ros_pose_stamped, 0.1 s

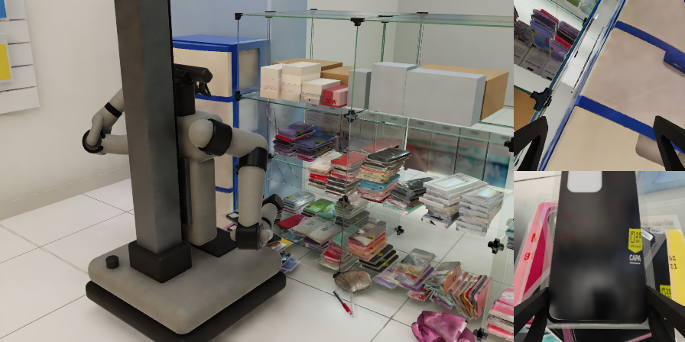R 329 6 164, 14 71 -69, 98 -19 0, 78. L 283 244 637, 77 -1 -64, -31 86 -40, 90. Camera -1043 -1102 1031, 73 59 -34, 63 -78 0
right_pose: {position: {x: 0.3288, y: 0.0058, z: 0.1637}, orientation: {x: -0.707, y: -0.588, z: -0.304, w: 0.249}}
right_gripper: {position: 0.0775}
left_pose: {position: {x: 0.2834, y: 0.2438, z: 0.6373}, orientation: {x: -0.233, y: 0.874, z: -0.117, w: 0.409}}
left_gripper: {position: 0.0896}

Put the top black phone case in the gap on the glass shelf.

right_pose: {position: {x: 0.3302, y: 0.0053, z: 0.1852}, orientation: {x: -0.696, y: -0.581, z: -0.323, w: 0.271}}
right_gripper: {position: 0.0544}
left_gripper: {position: 0.0894}
